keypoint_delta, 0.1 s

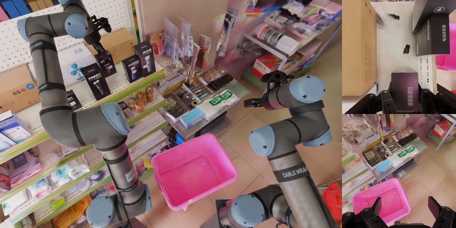R 366 658 502, -1 87 49, 100 1 2, 88. L -343 640 797, 14 99 10, 60 0 -80, 44. Camera 788, 0 82 57, 100 1 0

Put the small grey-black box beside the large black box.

L513514484476501534525500469
